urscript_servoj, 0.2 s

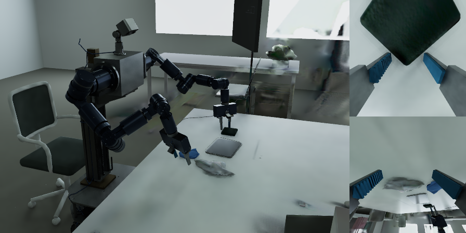R joints 146 -75 54 82 52 -100 -19, 496 -318 109, 20 31 -93, -86 51 -1, 92. L joints -137 -78 132 -59 -40 85 17, 570 381 20, 9 -10 -99, -70 -72 1, 58. Camera 953 -1675 852, -32 88 -34, 94 34 0
servoj([2.5536, -1.3044, 0.9392, 1.4244, 0.9074, -1.7389, -0.3376]) # right
rq_move(0) # right
servoj([-2.3931, -1.3674, 2.3121, -1.0305, -0.6896, 1.4772, 0.2941]) # left
rq_move(95) # left

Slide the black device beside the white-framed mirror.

servoj([-2.4455, -1.4297, 2.3209, -0.9104, -0.6806, 1.4391, 0.3139]) # left
rq_move(98) # left
